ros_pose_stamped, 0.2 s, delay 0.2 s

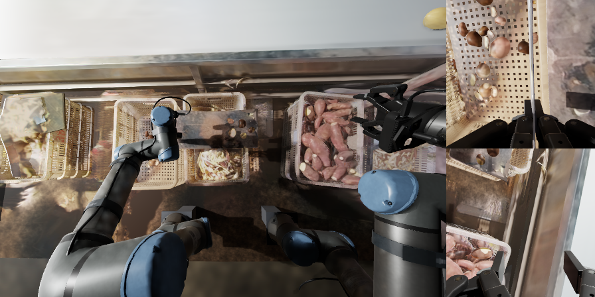R 480 -368 708, 52 26 -82, 79 23 57, 62. L 465 311 327, -8 25 -97, -4 -97 -25, 4. Camera 308 3 1171, 12 3 -99, 0 -100 -3
right_pose: {position: {x: 0.4803, y: -0.3680, z: 0.7085}, orientation: {x: 0.559, y: 0.771, z: 0.270, w: 0.141}}
right_gripper: {position: 0.0625}
left_pose: {position: {x: 0.4653, y: 0.3110, z: 0.3268}, orientation: {x: -0.991, y: 0.015, z: 0.041, w: 0.125}}
left_gripper: {position: 0.0040}

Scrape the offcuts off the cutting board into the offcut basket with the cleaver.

right_pose: {position: {x: 0.4803, y: -0.3680, z: 0.7083}, orientation: {x: 0.559, y: 0.771, z: 0.270, w: 0.140}}
right_gripper: {position: 0.0623}
left_pose: {position: {x: 0.4677, y: 0.3162, z: 0.4050}, orientation: {x: -0.991, y: 0.015, z: 0.038, w: 0.126}}
left_gripper: {position: 0.0000}
